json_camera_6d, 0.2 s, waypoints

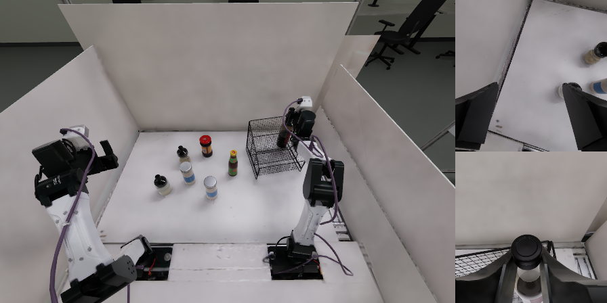R 325 -193 908, 0 -76 66, 100 0 -1, 28. L -462 32 640, -24 -37 90, 96 -22 17, 92. Camera 850, -1 -63 -77
{"right": {"position": [0.325, -0.193, 0.908], "rotation": [-0.008, -0.655, -0.755, 1.000, -0.003, -0.008], "gripper": 0.028}, "left": {"position": [-0.462, 0.032, 0.640], "rotation": [-0.130, -0.904, -0.407, 0.961, -0.216, 0.174], "gripper": 0.092}}

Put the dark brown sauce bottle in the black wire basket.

{"right": {"position": [0.322, -0.181, 0.912], "rotation": [-0.004, -0.654, -0.756, 1.000, 0.000, -0.005], "gripper": 0.000}, "left": {"position": [-0.462, 0.032, 0.640], "rotation": [-0.129, -0.904, -0.407, 0.961, -0.214, 0.172], "gripper": 0.092}}
